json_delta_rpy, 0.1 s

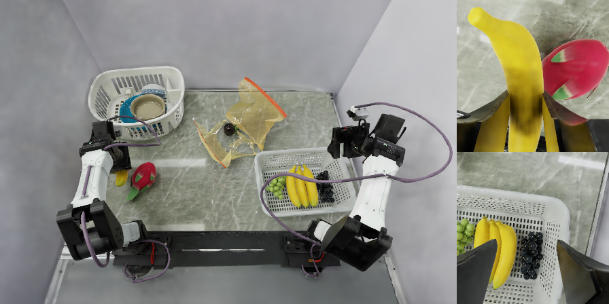R 278 -387 242, 72 15 -67, 19 -98 -1, 69. L 249 392 133, 37 21 -91, 28 -95 -11, 35. Camera -174 12 962, 51 -2 -86, -1 -100 1

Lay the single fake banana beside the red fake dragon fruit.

{"right": {"grip": 0.80}, "left": {"position": {"x": -1.7, "y": 12.1, "z": -7.4}, "rotation": {"roll": 0.0, "pitch": 0.2, "yaw": -1.4}, "grip": 0.00}}
